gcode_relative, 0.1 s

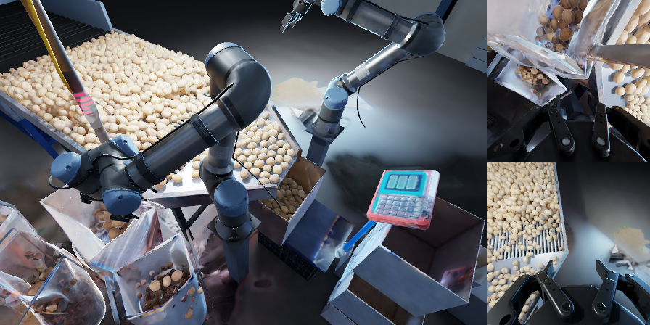R 376 -447 638, 50 1 -87, 1 -100 -1, 87. L 242 614 367, -7 -25 -96, 50 -85 19, 61. Camera -318 678 1110, 43 -48 -76, -75 -66 -1

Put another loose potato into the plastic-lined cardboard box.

T1 G91 G1 X0.0 Y0.0 Z0.0 A0.0 B0.0 C0.0 S87.5
T2 G91 G1 X-6.9 Y-15.1 Z12.9 A1.1 B0.4 C3.7 S60.8
